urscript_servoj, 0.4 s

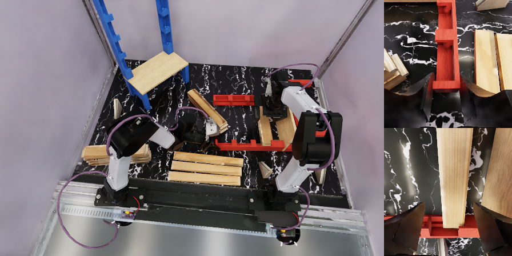R joints 1 99 71 -46 -1 -1, 343 -306 80, 30 1 -95, 2 -100 -1, 77. L joints -47 115 46 46 41 16, 235 -93 33, 0 -95 -30, -100 0 0, 35. Camera -193 -1 899, 51 3 -86, 3 -100 -1
servoj([0.0102, 1.7209, 1.2477, -0.7962, -0.0182, -0.0152]) # right
rq_move(29) # right
servoj([-0.8147, 2.0121, 0.8004, 0.7981, 0.7146, 0.2734]) # left
rq_move(153) # left

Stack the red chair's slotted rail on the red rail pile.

servoj([0.0005, 1.7625, 1.1306, -0.5494, -0.0174, -0.0265]) # right
rq_move(27) # right
rq_move(255) # left
